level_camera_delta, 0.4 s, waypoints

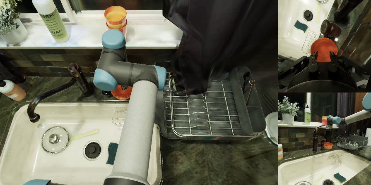R -86 725 417, 0 100 1, -42 -1 91, 45. Camera 823, 0 89 45, 100 1 0

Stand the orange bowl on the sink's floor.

R500550503500500500501
